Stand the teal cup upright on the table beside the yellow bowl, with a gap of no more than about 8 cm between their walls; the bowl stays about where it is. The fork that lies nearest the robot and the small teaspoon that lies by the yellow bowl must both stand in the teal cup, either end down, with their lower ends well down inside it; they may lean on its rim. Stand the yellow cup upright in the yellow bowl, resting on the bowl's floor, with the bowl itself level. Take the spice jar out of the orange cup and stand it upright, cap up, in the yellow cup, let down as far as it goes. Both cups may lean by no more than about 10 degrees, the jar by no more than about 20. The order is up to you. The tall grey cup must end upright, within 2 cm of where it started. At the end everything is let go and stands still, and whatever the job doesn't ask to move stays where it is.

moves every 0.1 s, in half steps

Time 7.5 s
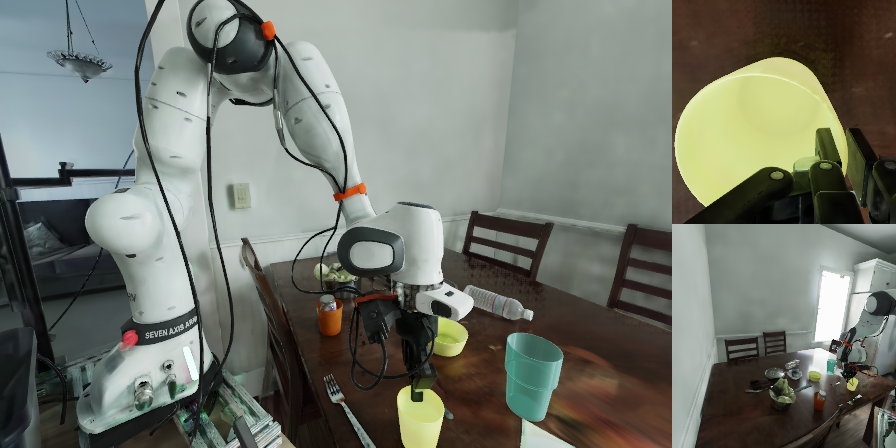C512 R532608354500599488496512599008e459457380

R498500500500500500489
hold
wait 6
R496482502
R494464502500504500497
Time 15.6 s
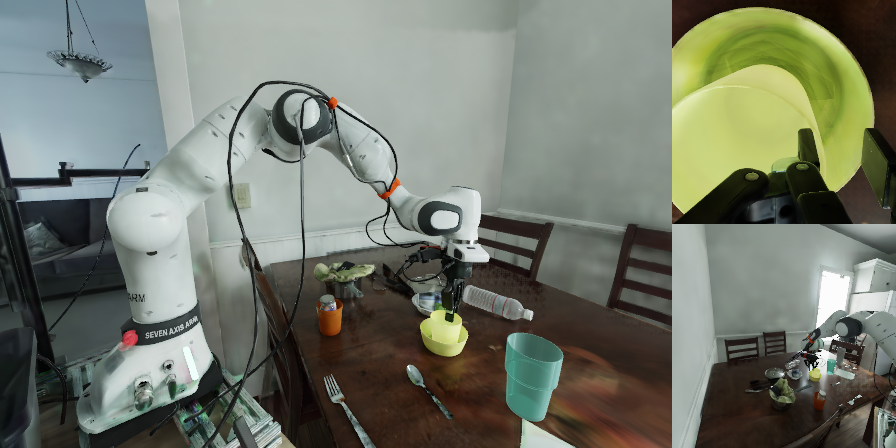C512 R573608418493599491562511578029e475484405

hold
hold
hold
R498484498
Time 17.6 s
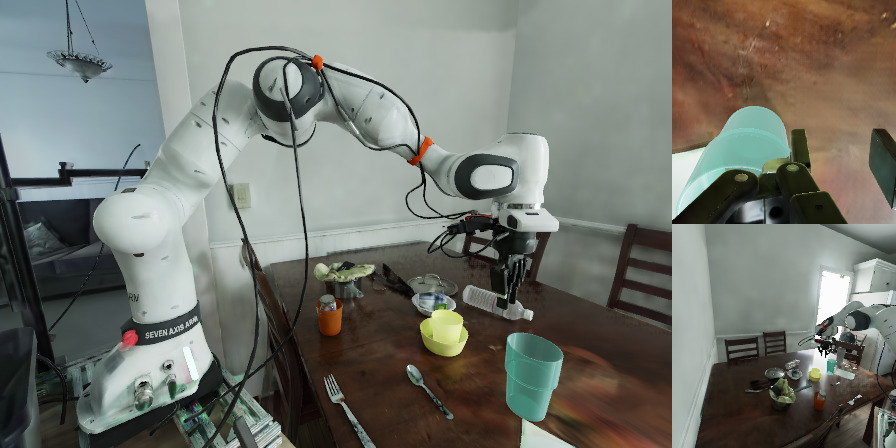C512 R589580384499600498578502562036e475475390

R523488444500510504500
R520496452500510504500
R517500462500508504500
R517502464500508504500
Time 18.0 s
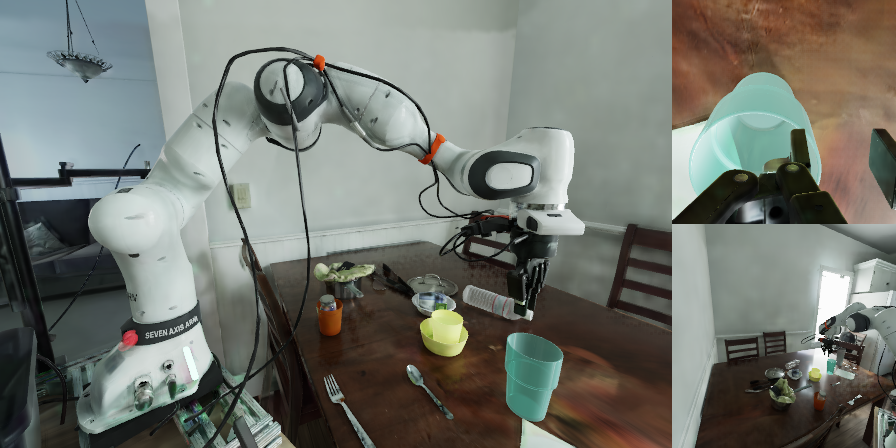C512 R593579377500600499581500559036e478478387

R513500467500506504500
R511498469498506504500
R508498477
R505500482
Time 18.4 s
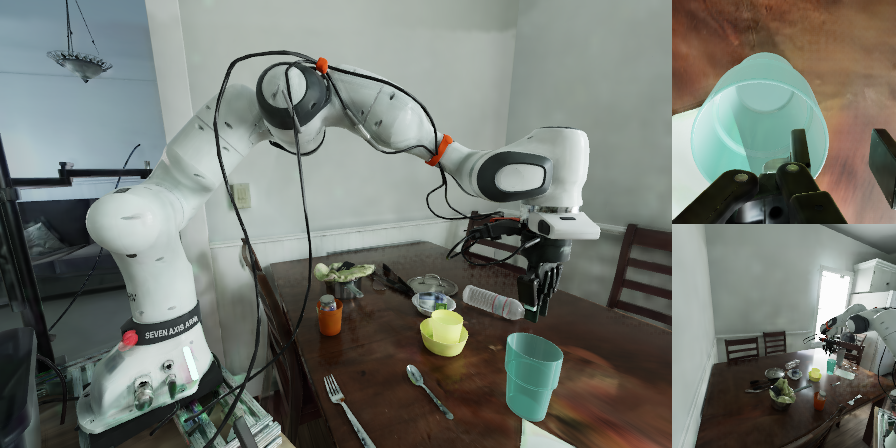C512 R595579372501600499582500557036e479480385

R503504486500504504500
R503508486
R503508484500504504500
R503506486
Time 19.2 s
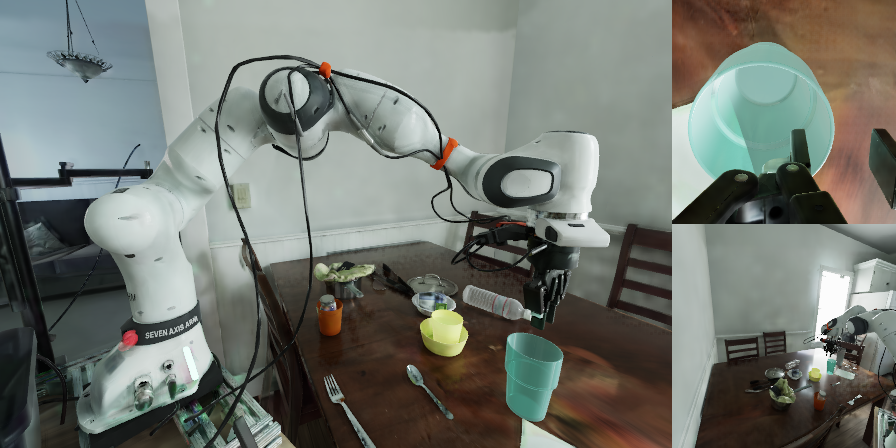C512 R596581370501600500583500555036e481482384

R496496498
R496496498
R498498496
hold
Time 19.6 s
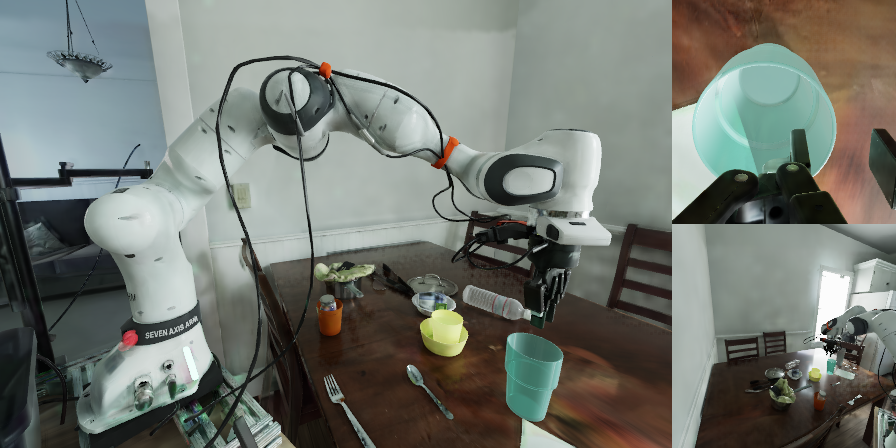C512 R596581369499600500583501555036e481482383

hold
hold
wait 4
R504512498
R510524495
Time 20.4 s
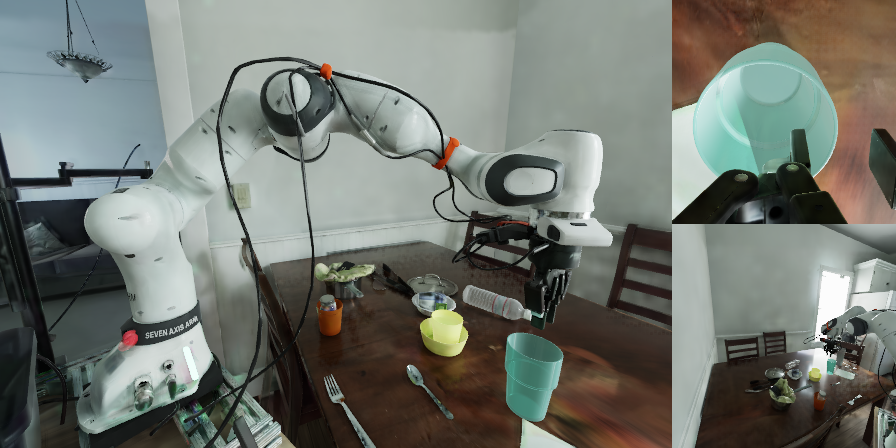C512 R596581369499600500583501555036e482483383

R513546493
R517562493
R518564495
R520558496
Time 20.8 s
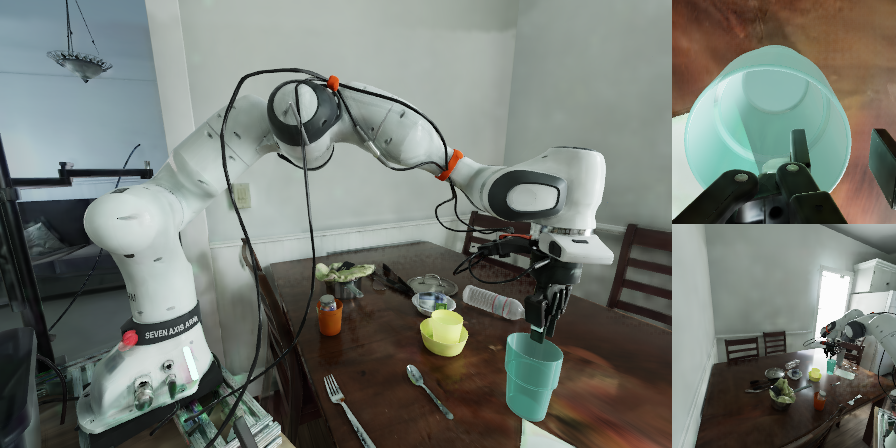C512 R596589368497600499584503555036e484487383

R520546500
R518536501500500494500
R516520503502500494500
R516510503502500494500
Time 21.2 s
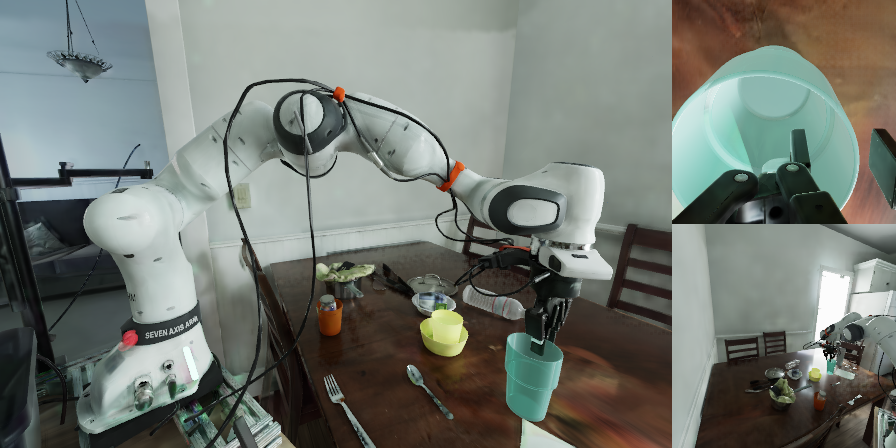C512 R597594368496600499584504555036e485491383

R514504503502500494464
R514502503502500494464
R512502503502500494468
R512502501502500494479
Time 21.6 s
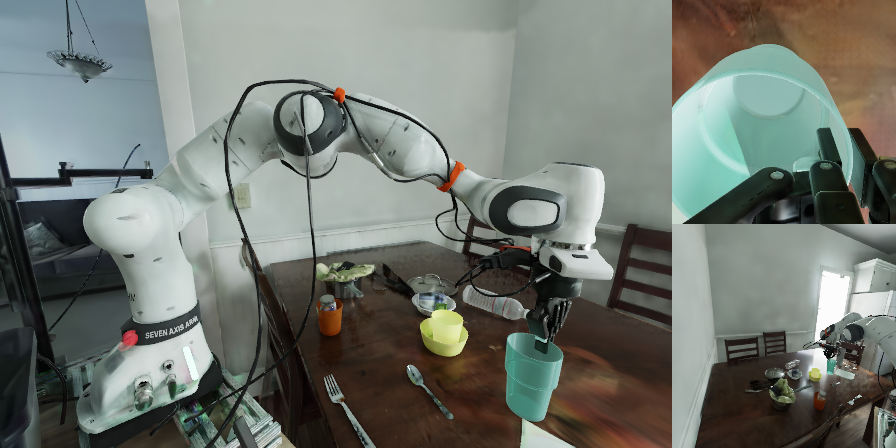C512 R598594368497600499584503555009e485491383

R508502501502500496489
R504502500500500498495
R502502500500500498495
R502502500500500498495
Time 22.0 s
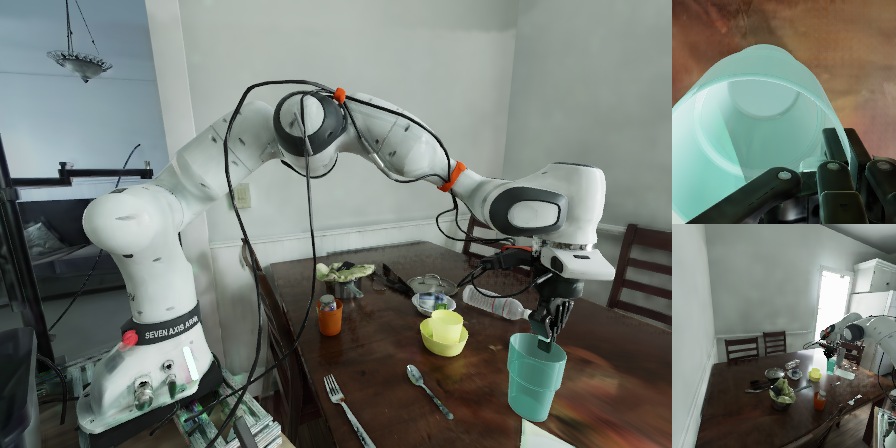C512 R599594368499600500584501555006e485491383

R498502500
R496502498
R496502498
R494502498
R492490499
R488476501498502500495
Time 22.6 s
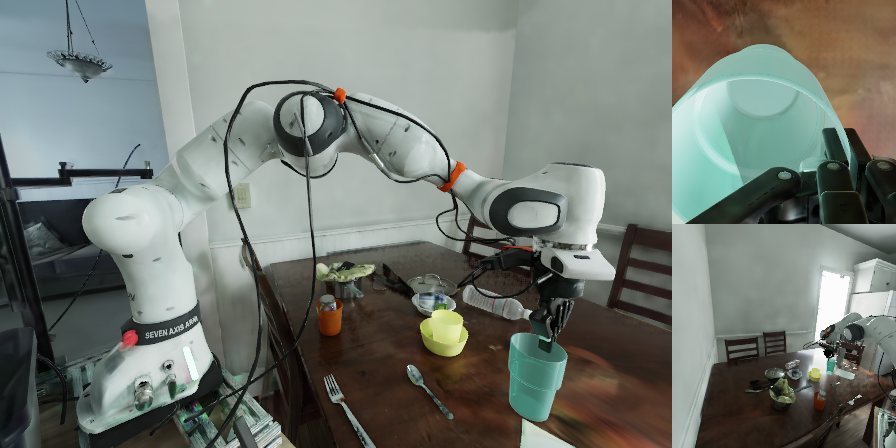C512 R599594368500600500584500555006e485491383

R479464518498506502495
R471454537498512502495
R462454553498514502495
R459460560498514502495
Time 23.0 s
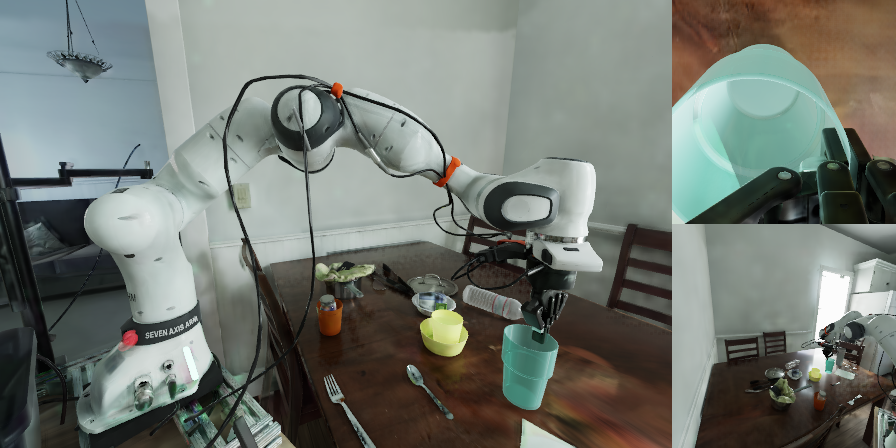C512 R598592373500600501586500551006e484488385

R458468552498514502495
R459474539496512502495
R464476525496512502495
R471478514496510502495
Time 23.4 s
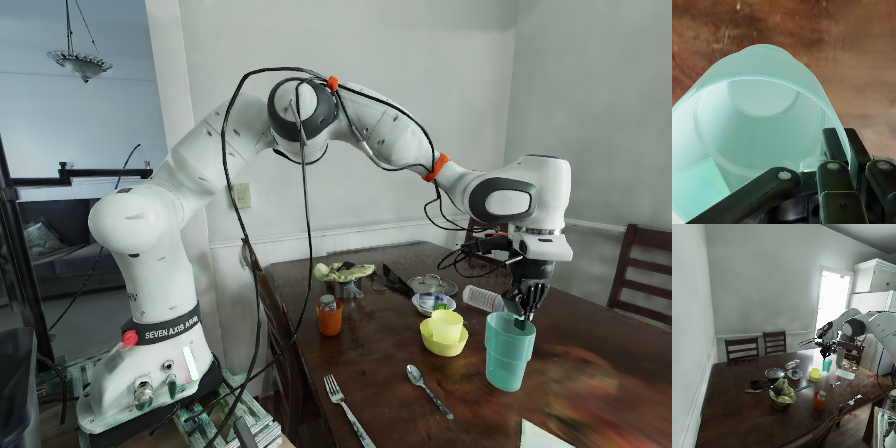C512 R594590381500600501588500547006e481484388

R475480508496508502495
R478482506496508500495
R479484508496508500495
R479486510496506500495
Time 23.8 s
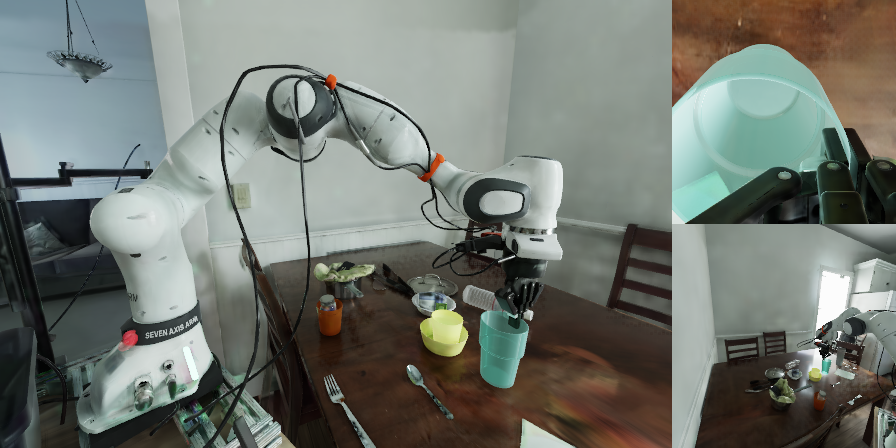C512 R592591383500600501590500544006e480483389

R479486512496506502495
R482484505496506502495
R486480499496506500495
R488478495
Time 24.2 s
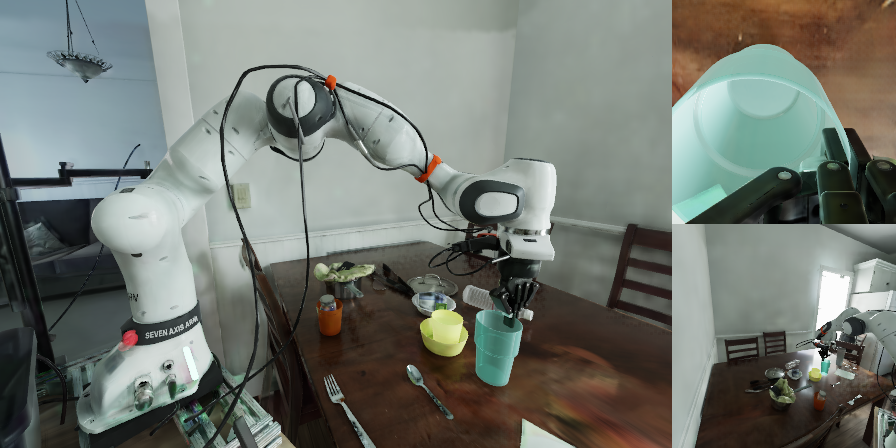C512 R591592385499600501590500543006e480482391

R489478493
R489478493
R490478495
R490480497
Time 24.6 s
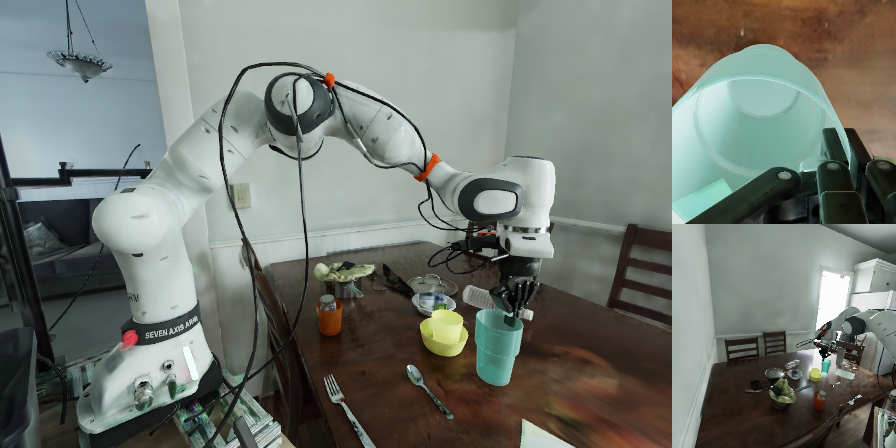C512 R591590384500600500591500542006e479481391

R490486499
R492492501
R494500498
R496502498
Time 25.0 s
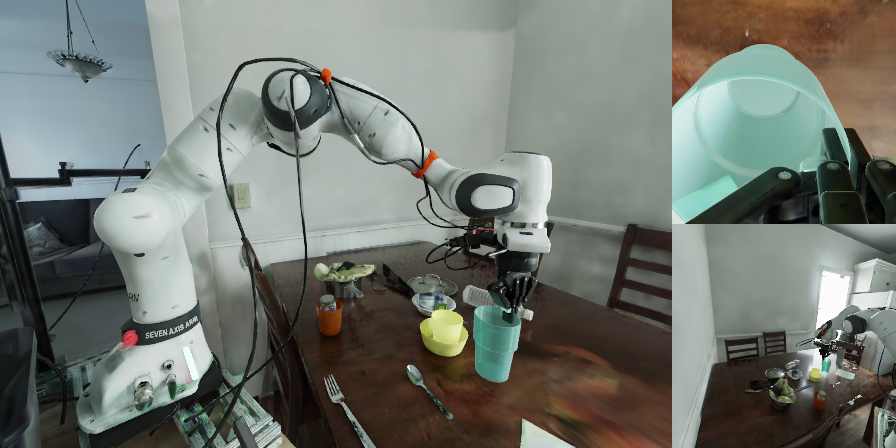C512 R590589385500600499591500542006e478480392

hold
hold
hold
hold
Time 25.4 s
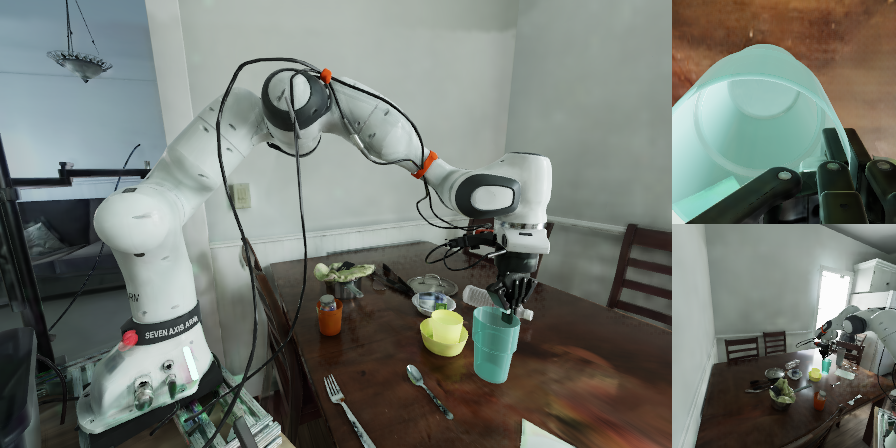C512 R589589384499600499591501541006e478480392

hold
R504500500
R504500500
R506508500
R506518500
R506526500
R506534500
R508538501
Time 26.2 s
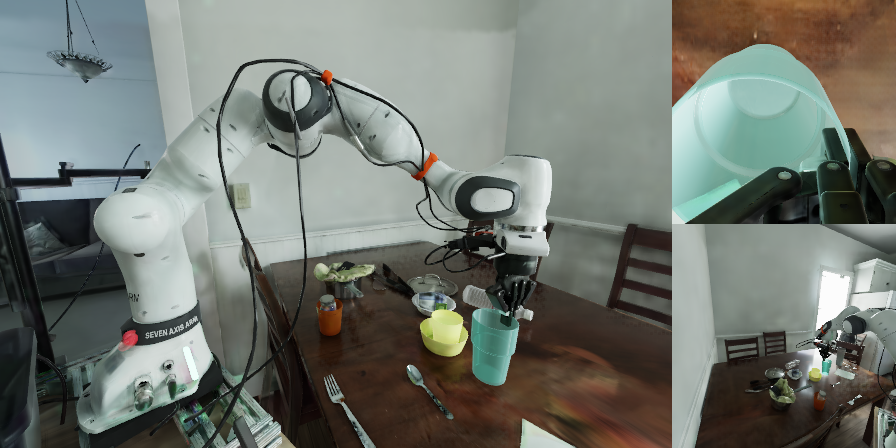C512 R589591384498600499591502541006e478480392

R510538501
R512530503
R516522505
R518516505504498496523
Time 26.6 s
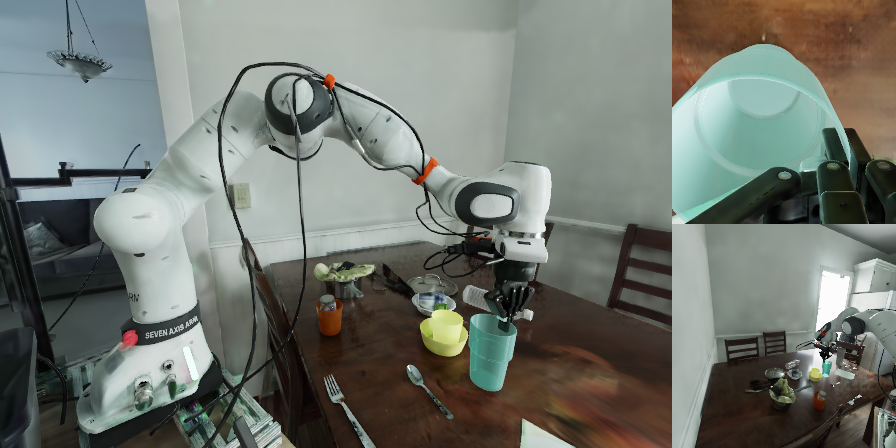C512 R588593384497600498591504541007e479482392

R519514506504498496523
R519512506504498496521
R518514505504498496510
R516514505
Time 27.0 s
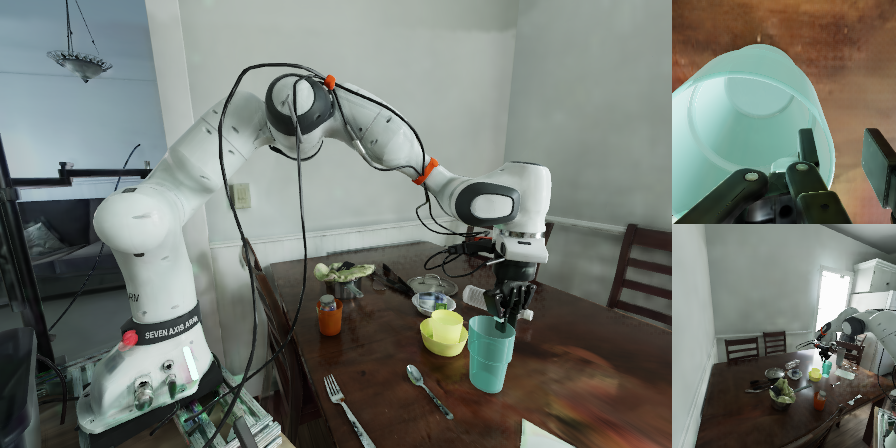C512 R589594384498600498591503542029e479482392

R514512501
R510508501
R506504502
hold
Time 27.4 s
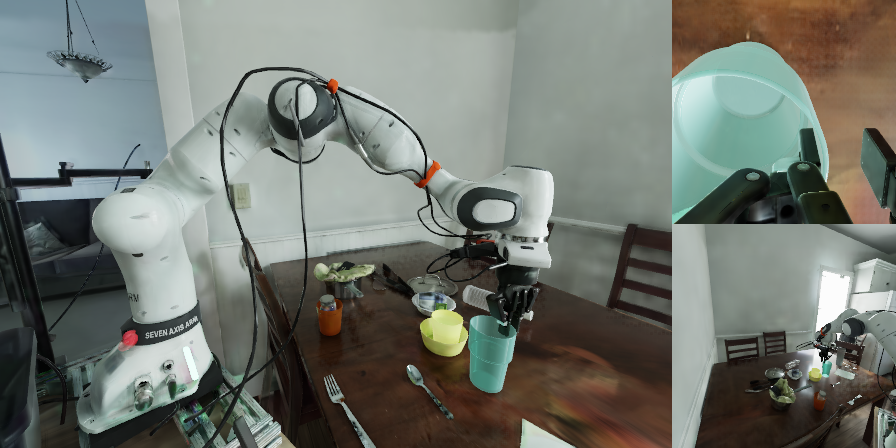C512 R590595384499600499591501542028e480484391

hold
hold
hold
R498480500
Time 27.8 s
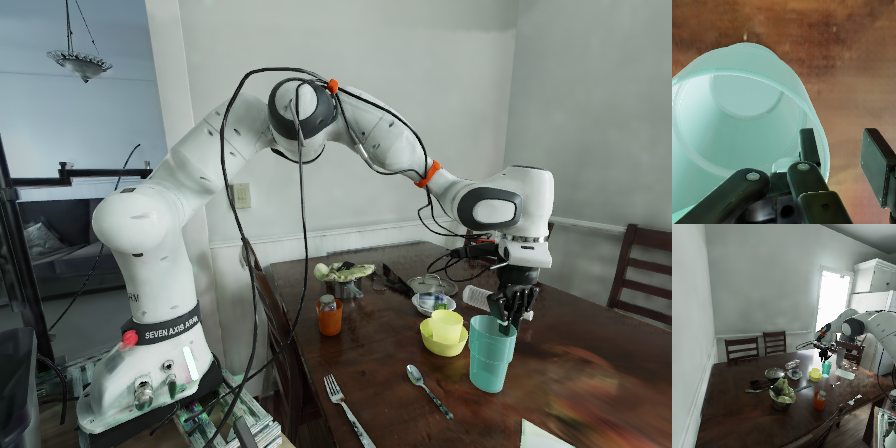C512 R591595384499600500591501542028e480483391

R496462500502500502500
R494436498504500504500
R490414497506502505500
R471410486511502509500
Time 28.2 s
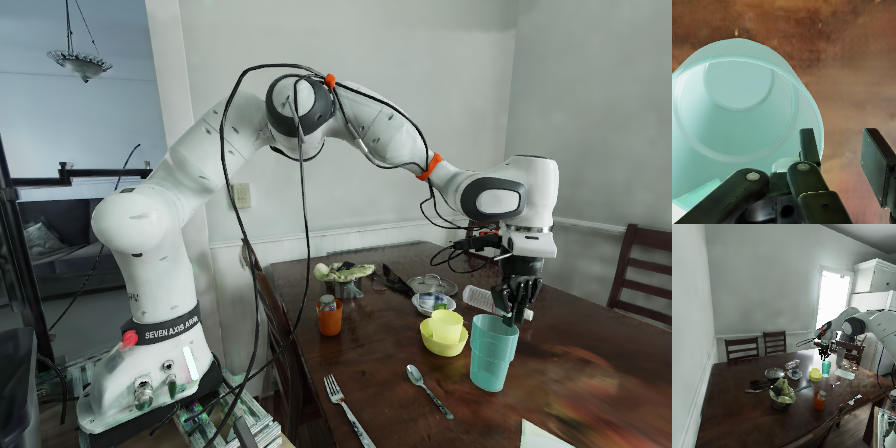C512 R592589385500600502591499542028e479482390

R456416476515500511500
R432442459519500512500
R413466447521500514500
R397484442523500516500
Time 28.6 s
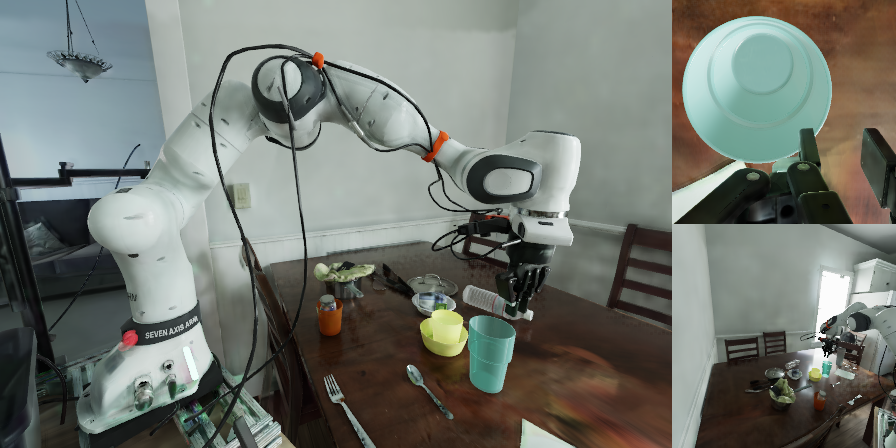C512 R588581378497600509591499542028e477476385

R389500445526500518500
R387508449525500516500
R388514453525500516500
R407508470519500512500
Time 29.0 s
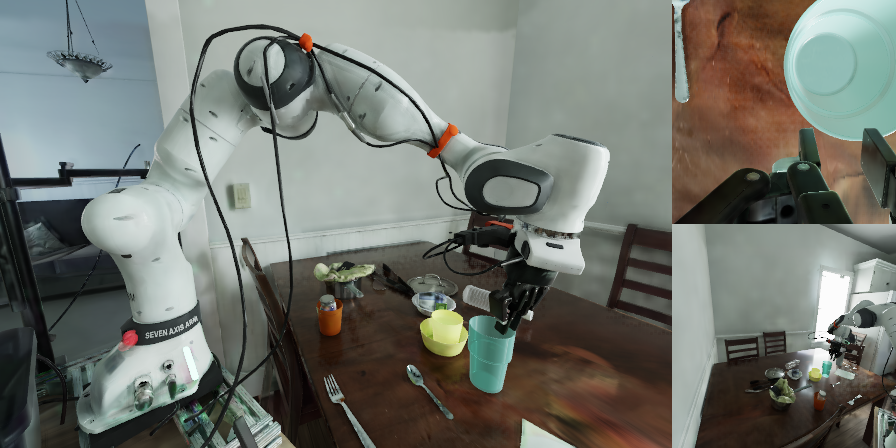C512 R577583367491598520591500542028e475472379

R412516475521500512500
R412522475521500512500
R407532470523500514500
R420524475519500512500
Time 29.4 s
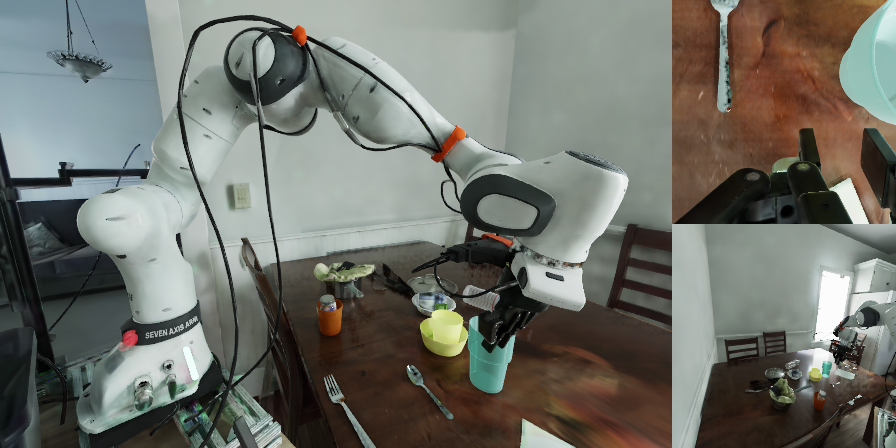C512 R568589361487595529590499543028e474471374

R426532476521500512500
R430544478521500514500
R430558476523500514500
R442552481519500512500
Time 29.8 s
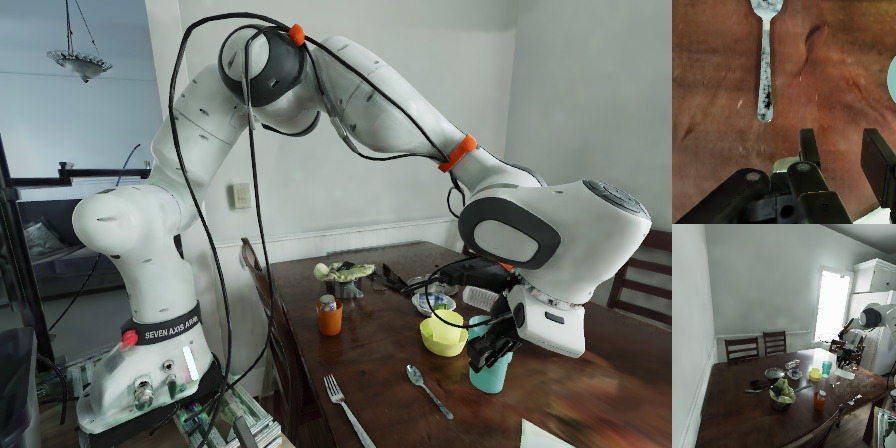C512 R560595357483591538590499543028e475472369

R453556486517500513500
R461552495517500513500
R470548498515500513500
R476544498513500511500
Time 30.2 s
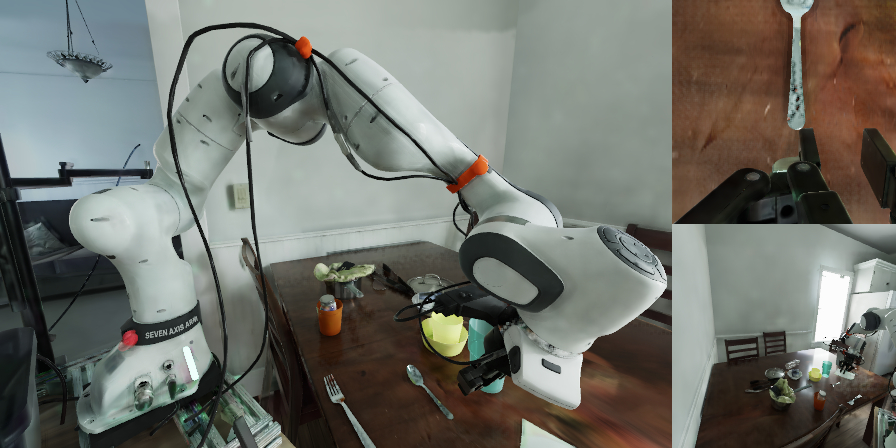C512 R555604354480587545590499543028e478477365

R482538497511500509500
R486524499509500509500
R488518501509500507500
R490514501509500507500
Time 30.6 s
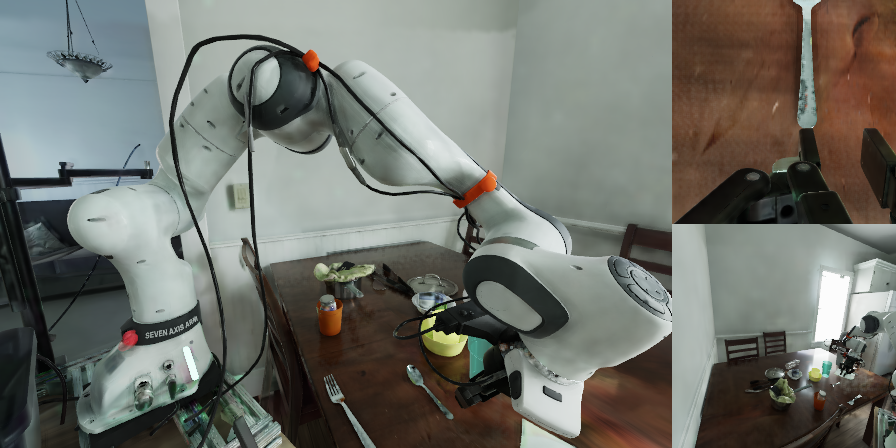C512 R554609354479585548590499543028e481481363

R488514501507500507500
R488516501507500507500
R488516501507500507500
R488514501507500507500
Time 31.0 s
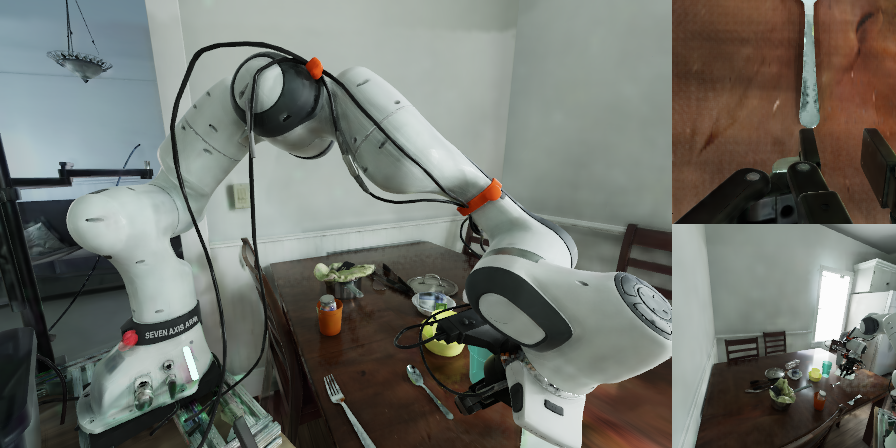C512 R554611354478584550590498543028e482483362

R488510501505500508500
R488504501505500508500
R490498503503500508500
R490496503502502506500
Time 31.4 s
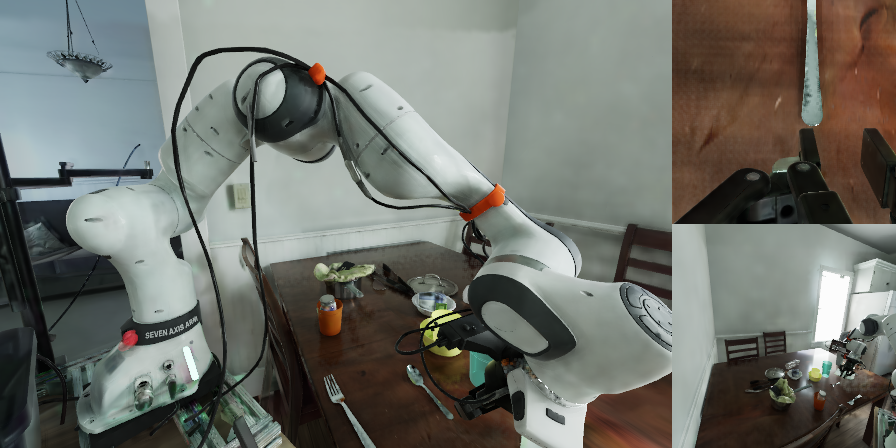C512 R554613353477583551590498543028e483485361

R488496503502502506500
R488496503502502506500
R488496501502502506500
R492498501
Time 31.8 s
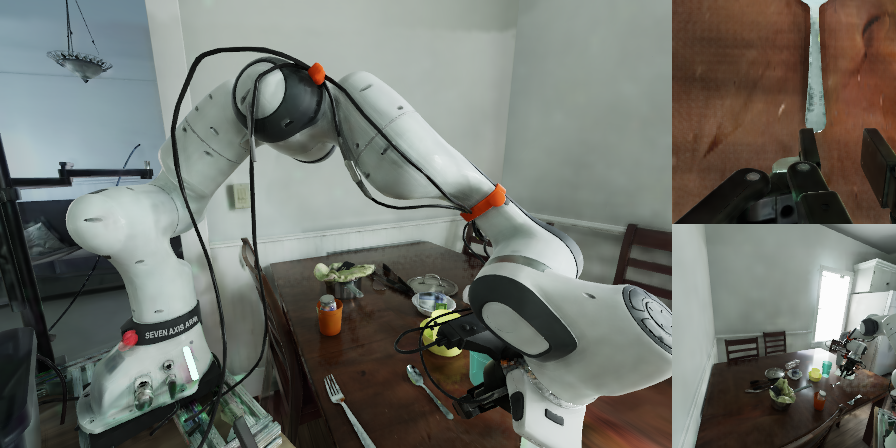C512 R553612354476582552590499543028e483485361

R496498500
hold
hold
hold
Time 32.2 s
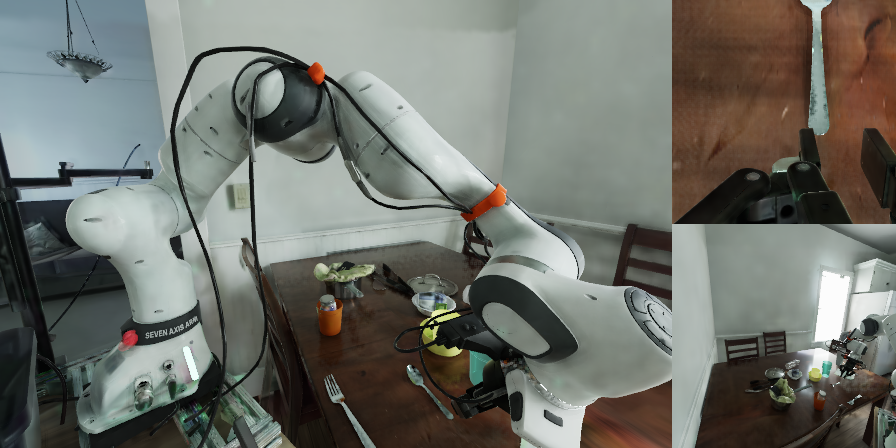C512 R553612354476582553591500542028e482485361

hold
hold
hold
R493508513
R486516525
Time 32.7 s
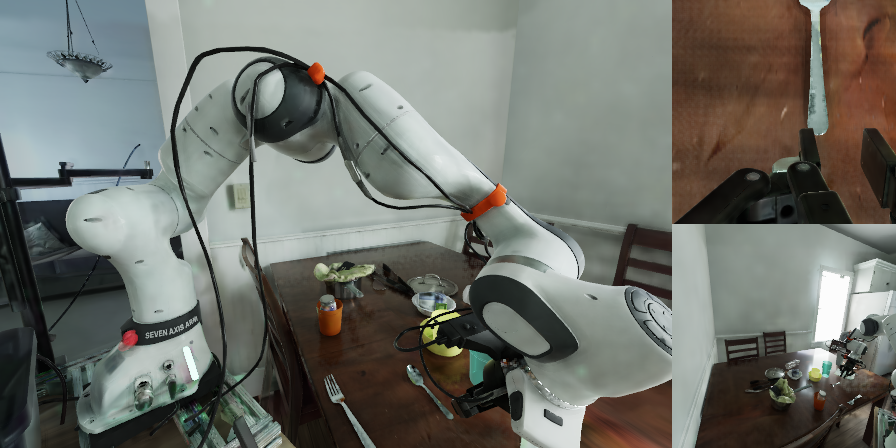C512 R553612354476581553591500542028e483485361

R479526536
R477534542
R479536538
R484530527
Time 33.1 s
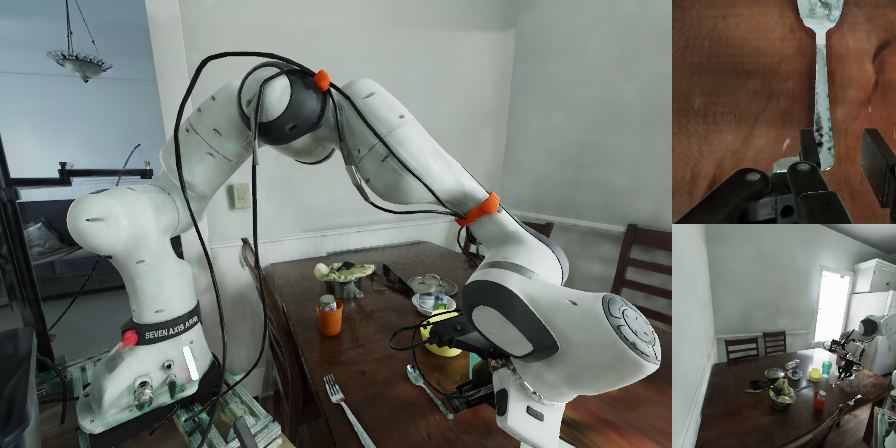C512 R550616360474580553590501543028e483486363

R487528517496502496500
R493524509496502496500
R494522502496502496500
R496520502496502494500
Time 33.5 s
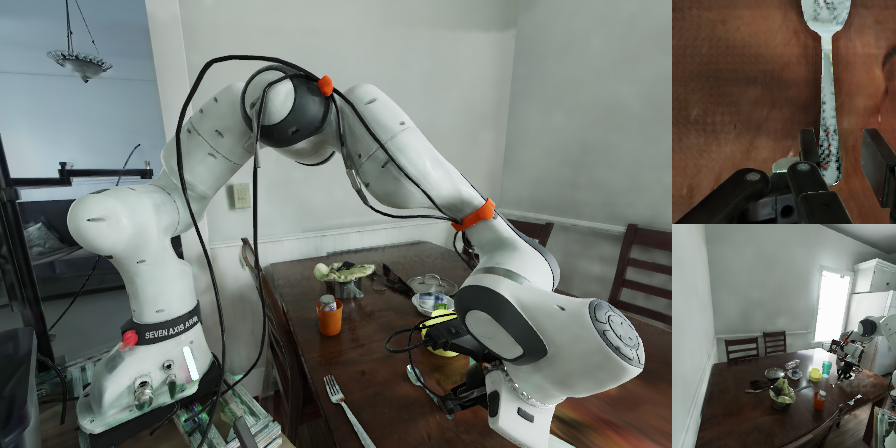C512 R549619361473581553590502543028e484486364

R498520502498502494500
R498520502498502494500
R498520502
R498520500
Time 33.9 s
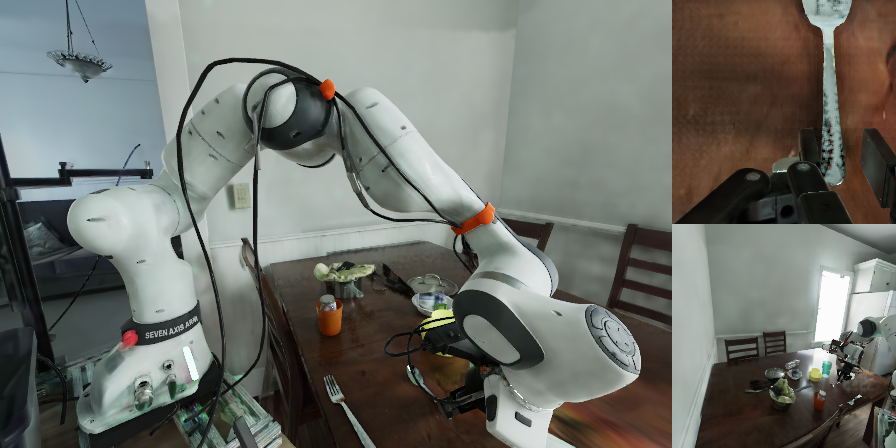C512 R549621361474581553591502542028e484487364

R500520500
R500516500498500494500
R502512502498500494500
R502510502498500494500
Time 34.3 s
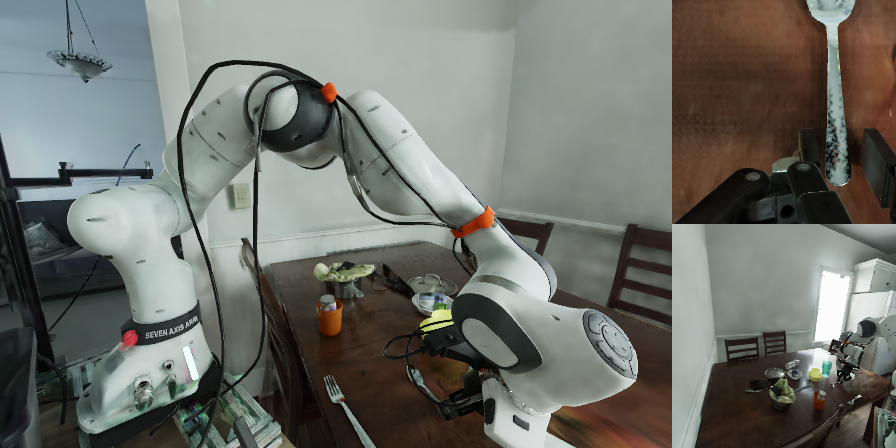C512 R548622361473581553591503542028e484488364

R504508502498500494500
R504508500498500494500
R504508500498500494500
R500506500
R498506500
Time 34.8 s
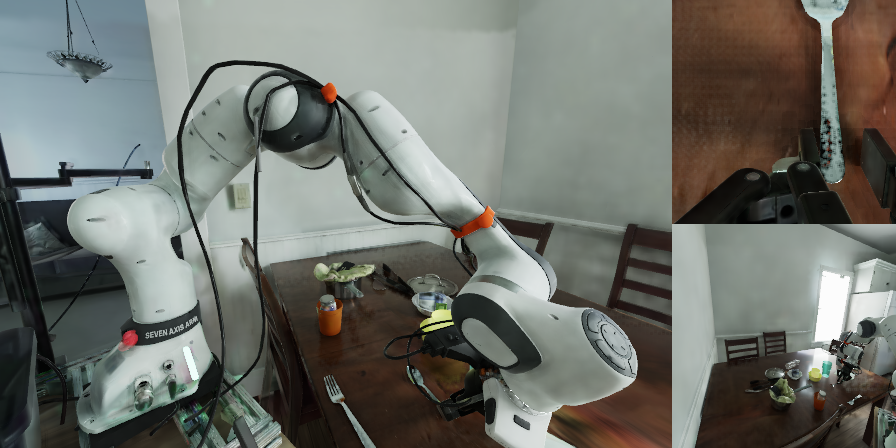C512 R549622361475581553591502541028e484488364

R496506500
R496506500
R496506500
R496506500
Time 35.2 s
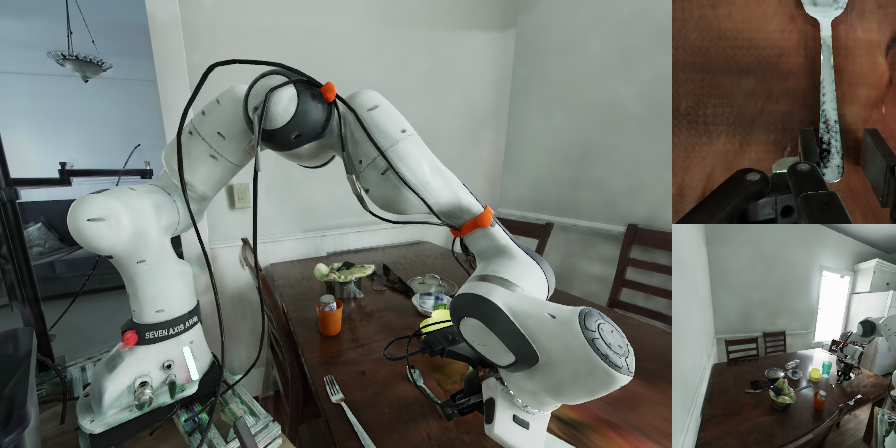C512 R549622361475582552591501541028e484487364

R496506500
R496506500
R496506500500500500472
R496506500500500500472
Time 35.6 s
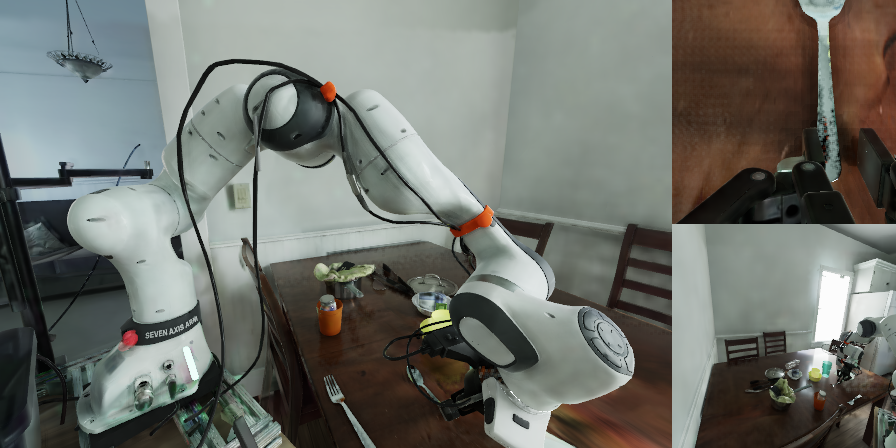C512 R550622361476582552591500541019e484487364

R492506501500498500476
R488504497498498502487
R488504497498498502488
R488504497498498502488
R488504497498498502488
R488504497
R488504497
R488504497
R488504497
R490488497496496500490
R490470497494494500490
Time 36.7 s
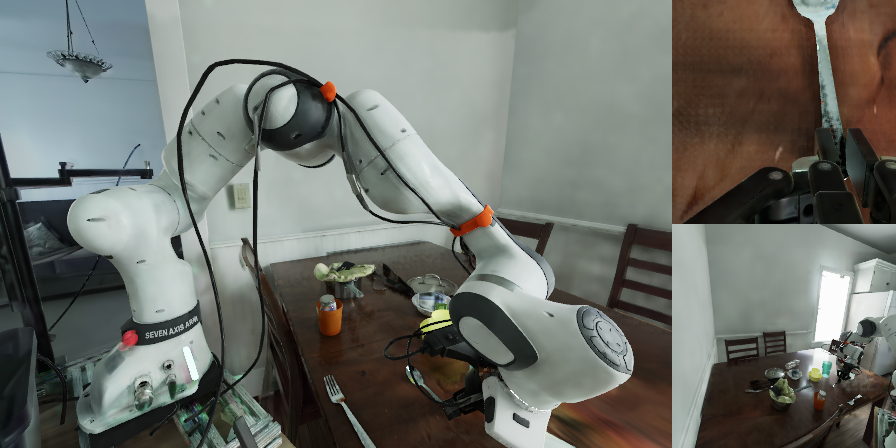C512 R551622362477582552591500541012e484487364

R492436497488484495490
R494404497479474492490
R494380498473466486490
R494370500469462485490
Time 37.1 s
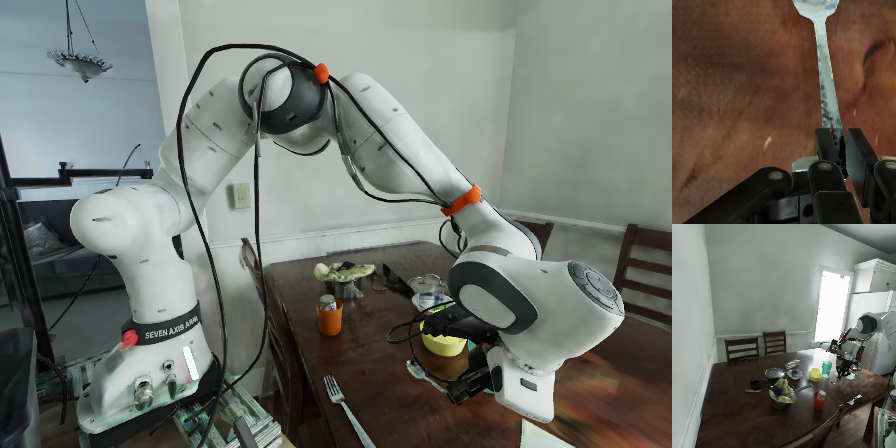C512 R553613362477588541586499551012e480480369

R492370505468462483490
R492376505468462481490
R496384504470462480490
R498388504470462478490
